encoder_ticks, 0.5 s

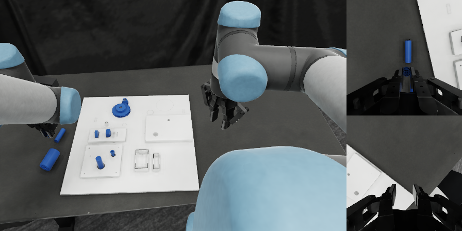R joints -193 -110 133 -113 -90 43, 340 -191 178, 0 0 -100, -83 -56 0, 30. L joints -191 -82 130 -142 -90 9, 459 294 68, 7 -2 -100, -35 -94 -1, 12. Camera -130 2 726, 67 -10 -74, -15 -99 0
-149,799,3559,761,1026,2538,30,-130,1120,3525,428,1021,2155,12

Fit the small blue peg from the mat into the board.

-149,799,3559,761,1026,2538,30,-324,1183,3482,328,1023,1960,0
